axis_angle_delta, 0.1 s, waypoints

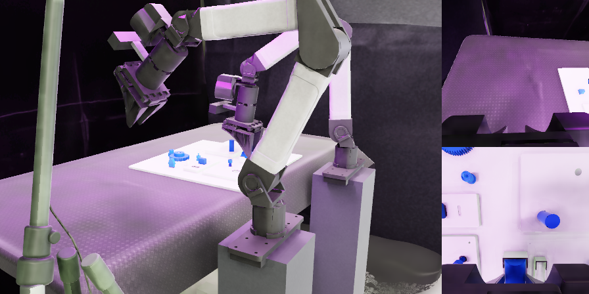R 252 -159 39, 15 0 -99, -1 -100 -1, 32. L 311 266 199, 75 -1 -67, 0 -100 1, 28. Camera -328 951 382, 51 -82 -25, -85 -53 0

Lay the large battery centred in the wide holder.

right position: -0.1 0.0 0.0; rotation: -0.71 0.02 -0.70 0.6; gripper: 4.4
left position: 0.0 0.0 -0.1; rotation: 0.96 -0.29 -0.06 0.4; gripper: 2.8
